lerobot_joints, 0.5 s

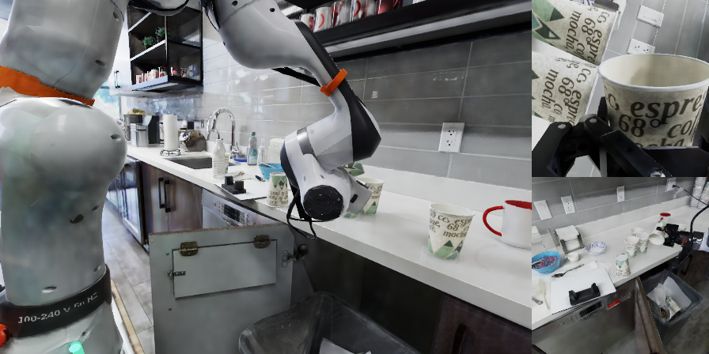R joints 19 17 -35 -138 133 101 -83, 645 1 166, 85 53 0, -18 28 94, 75. Camera 4 -441 297, 63 75 -21, 77 -64 3
{"j1.pos": 19.2, "j2.pos": 17.1, "j3.pos": -35.3, "j4.pos": -138.0, "j5.pos": 133.2, "j6.pos": 101.1, "j7.pos": -83.0, "grip.pos": 85}

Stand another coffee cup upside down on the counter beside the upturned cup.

{"j1.pos": 24.4, "j2.pos": 25.4, "j3.pos": -32.0, "j4.pos": -137.4, "j5.pos": 139.6, "j6.pos": 94.0, "j7.pos": -137.0, "grip.pos": 85}
